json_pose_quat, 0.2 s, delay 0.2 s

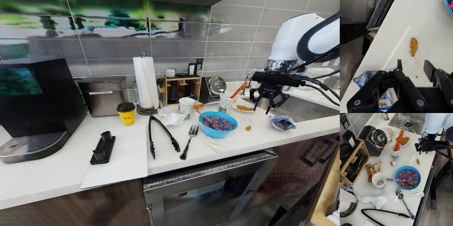R 364 48 114, -3 0 -100, 98 21 -2, 44. Camera 186 667 370, 74 -47 -49, -54 -84 0
{"arm": {"position": [0.364, 0.048, 0.114], "rotation": [0.012, -0.629, -0.777, 0.006], "gripper": 0.044}}

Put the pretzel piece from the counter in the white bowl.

{"arm": {"position": [0.382, 0.052, 0.115], "rotation": [0.004, -0.630, -0.777, -0.001]}}
